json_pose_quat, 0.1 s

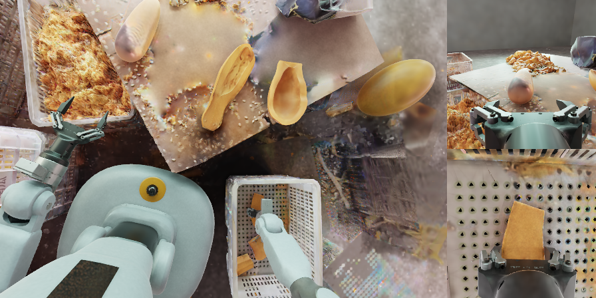R 182 -492 24, 3 -11 -99, 22 -97 11, 71. L 423 212 446, 96 -13 -25, -13 -99 1, 102. Camera 344 -112 1162, 7 -12 -99, 26 -96 14
{"right": {"position": [0.182, -0.492, 0.024], "rotation": [0.055, 0.992, 0.111, 0.010], "gripper": 0.071}, "left": {"position": [0.423, 0.212, 0.446], "rotation": [0.046, 0.791, -0.049, 0.609], "gripper": 0.102}}

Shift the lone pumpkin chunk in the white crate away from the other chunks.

{"right": {"position": [0.183, -0.491, 0.030], "gripper": 0.029}}
